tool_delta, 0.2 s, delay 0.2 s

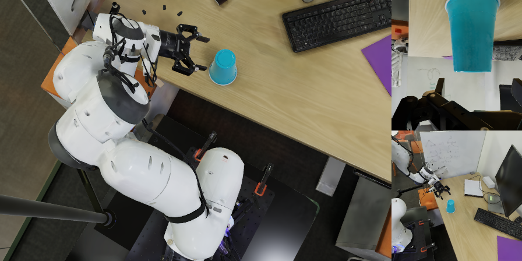R 36 1256 517, 91 40 -9, 9 0 100, 88. Camera 2156, 0 98 22, 100 0 0

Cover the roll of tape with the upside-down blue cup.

done
